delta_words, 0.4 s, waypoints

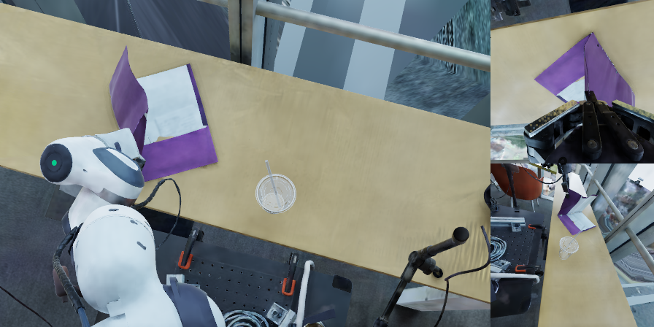R -264 1238 375, 18 93 33, -90 2 43, 2. Camera 1422, 0 96 27, 100 0 0

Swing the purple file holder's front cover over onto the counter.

R left 66 up 7 near 23 tipaway 6 ccw 7 tipright 19 close 2
